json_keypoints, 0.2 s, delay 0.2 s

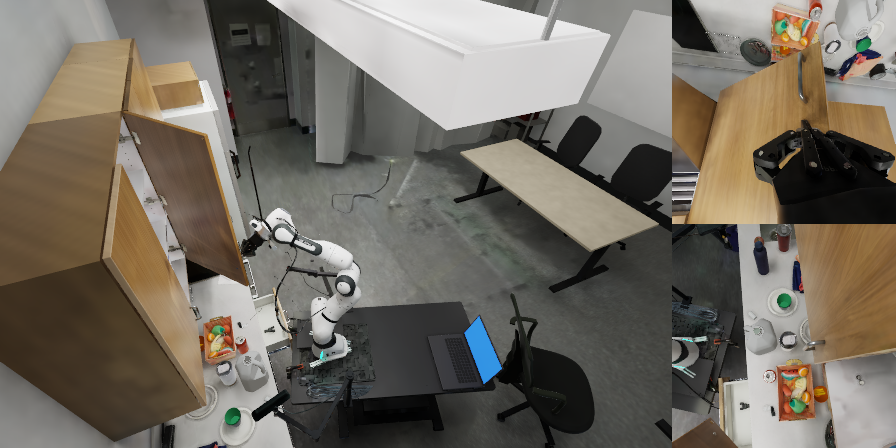R 409 -172 685, 73 36 -58, -46 89 -2, 0. Camera -3 1060 2001, -6 -74 -67, -100 8 0
{"arm": {"points": [321.7, -215.0, 754.3, 413.9, -180.8, 684.8, 404.8, -163.0, 684.3]}}

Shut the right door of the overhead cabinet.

{"arm": {"points": [360.0, -156.0, 744.3, 453.4, -125.2, 674.9, 445.3, -106.9, 674.9]}}
